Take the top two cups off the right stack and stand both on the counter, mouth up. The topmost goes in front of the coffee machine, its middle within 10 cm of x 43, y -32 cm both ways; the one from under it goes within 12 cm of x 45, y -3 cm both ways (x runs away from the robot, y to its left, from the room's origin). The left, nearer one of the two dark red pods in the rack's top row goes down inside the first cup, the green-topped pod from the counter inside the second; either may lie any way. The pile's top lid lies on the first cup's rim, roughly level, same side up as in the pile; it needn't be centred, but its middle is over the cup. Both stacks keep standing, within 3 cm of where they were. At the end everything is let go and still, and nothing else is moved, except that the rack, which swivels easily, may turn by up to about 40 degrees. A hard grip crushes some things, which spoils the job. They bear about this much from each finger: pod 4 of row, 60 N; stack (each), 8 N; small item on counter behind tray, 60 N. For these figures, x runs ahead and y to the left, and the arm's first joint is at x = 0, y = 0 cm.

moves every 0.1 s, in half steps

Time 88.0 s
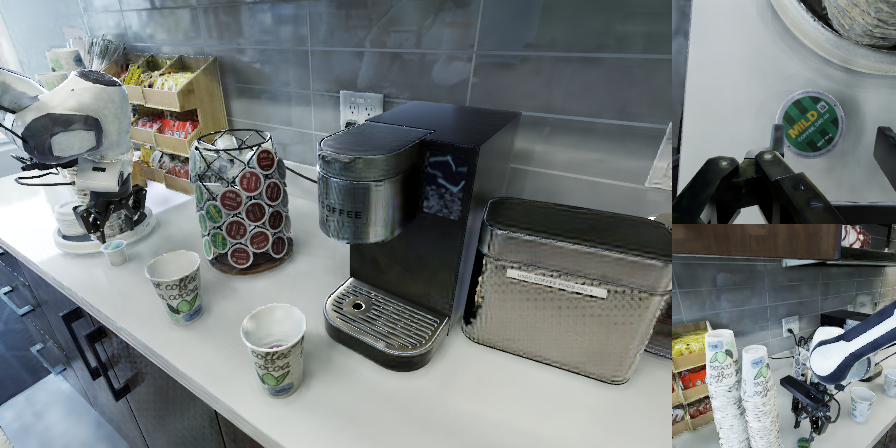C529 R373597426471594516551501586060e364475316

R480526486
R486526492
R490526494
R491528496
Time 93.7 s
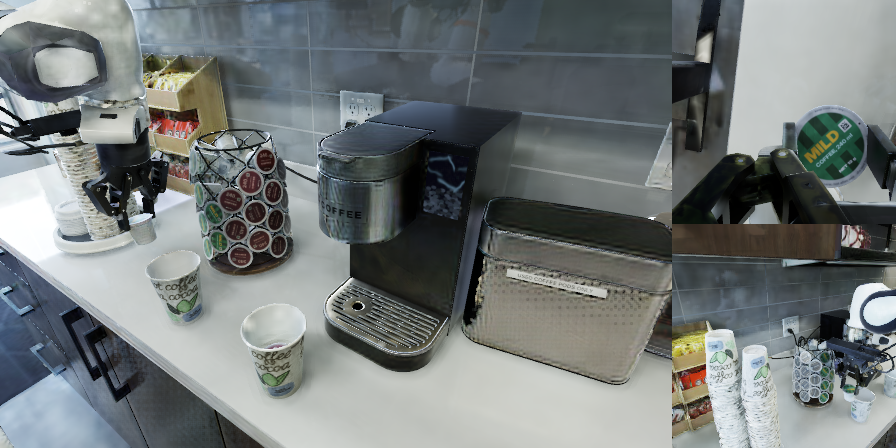C529 R409571393485599508546500589047e362473287

R561466458496496489490
R566466455496496489490
R560470461497496490490
R552482466497498490490
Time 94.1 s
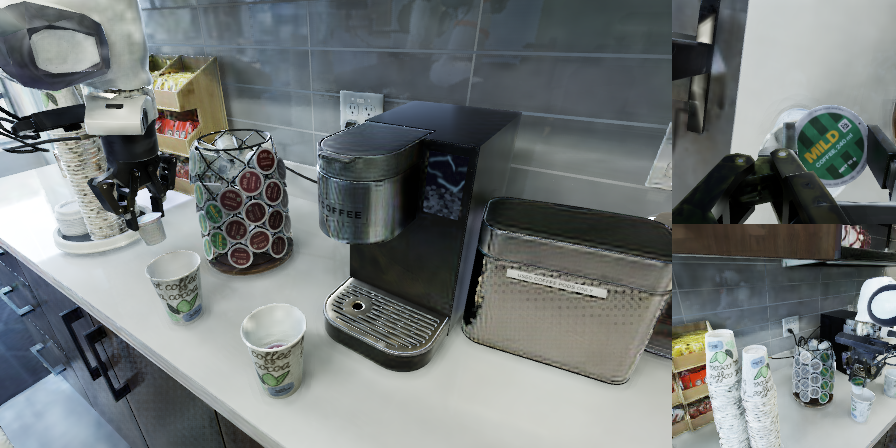C529 R416568387488599506545500589047e361474284

R546494471495498491490
R539502475496496493490
R535506477496496493490
R531506482496496493490
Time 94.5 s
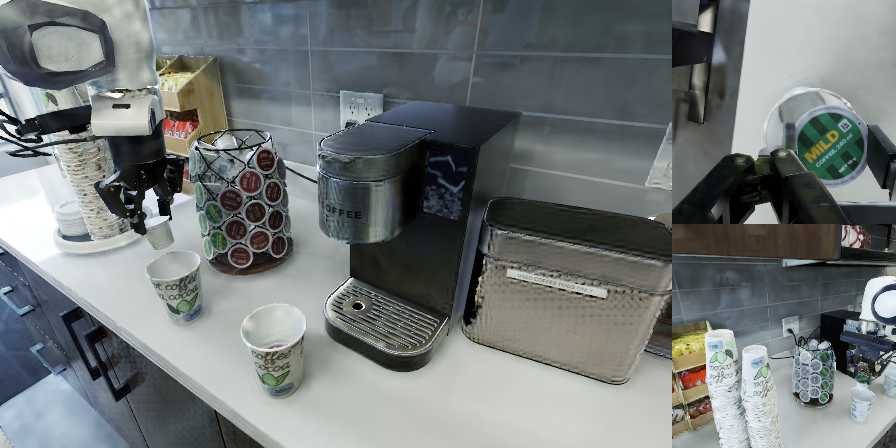C529 R421568383489599506545500589047e361474283

R528508484496498493490
R526508485497498495490
R526508485497498495490
R527510487497498495490
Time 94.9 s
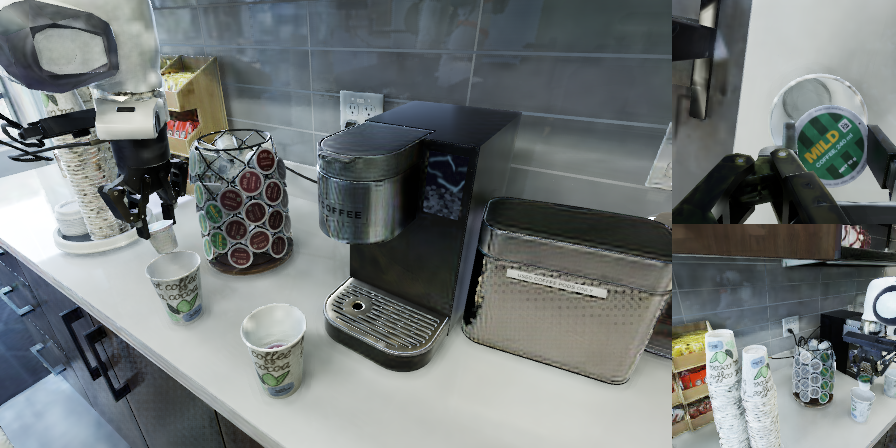C529 R423569381489599505545500589047e361474283

R524508489498498492490
R519506493498498492490
R517504497499498494490
R514504501499498494490
